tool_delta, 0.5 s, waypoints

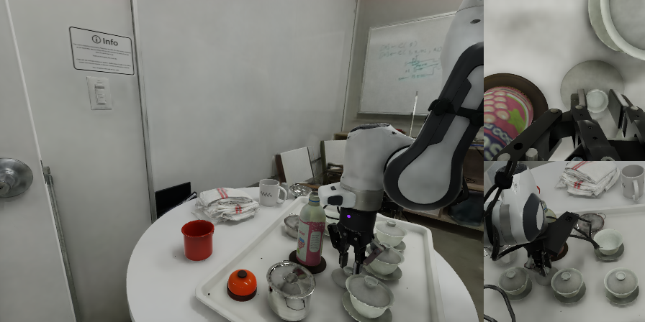R 270 392 486, 1 100 0, 58 -1 -81, 25. Camera 435, 0 26 97, 100 -2 0

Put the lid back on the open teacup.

R499499490500499500475
